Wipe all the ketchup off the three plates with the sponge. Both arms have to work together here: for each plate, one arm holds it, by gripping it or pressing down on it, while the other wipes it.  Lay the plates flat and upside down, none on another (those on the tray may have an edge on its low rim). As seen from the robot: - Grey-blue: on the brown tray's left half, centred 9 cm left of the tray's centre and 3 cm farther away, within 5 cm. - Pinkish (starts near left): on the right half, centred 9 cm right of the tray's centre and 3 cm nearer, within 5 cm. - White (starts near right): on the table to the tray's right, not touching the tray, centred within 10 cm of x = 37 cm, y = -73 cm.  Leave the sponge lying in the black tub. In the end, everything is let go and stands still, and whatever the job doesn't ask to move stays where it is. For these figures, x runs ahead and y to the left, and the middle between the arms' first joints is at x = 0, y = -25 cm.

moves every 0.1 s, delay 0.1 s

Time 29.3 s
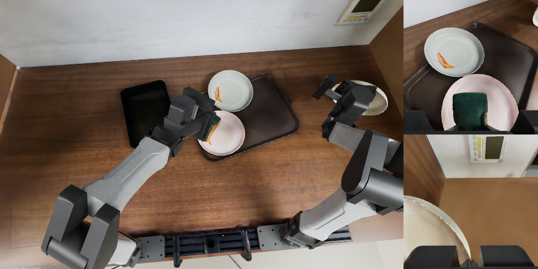C569 R647653350565516575509401513002 L505672324552561560581488442037

R501487500
R501488501
R501490502
R500493503
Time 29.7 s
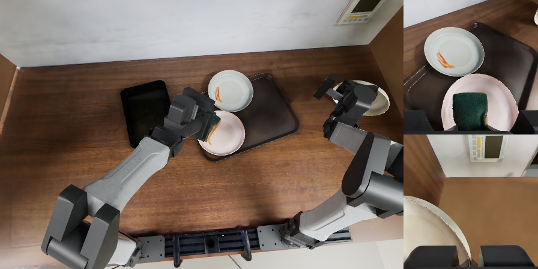C569 R647652349565517574509401514002 L505672324552562560581488442037

R500494503
R501495502
R501496501
R500498501
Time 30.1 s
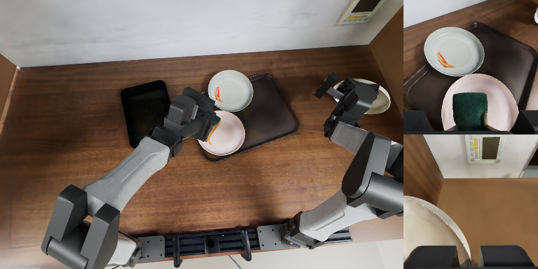C569 R647650350564515575509401513002 L505672324552562559581488442037

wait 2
R500508500501500499508
R500517500
R500519500
R500525499
R498530497497501501500
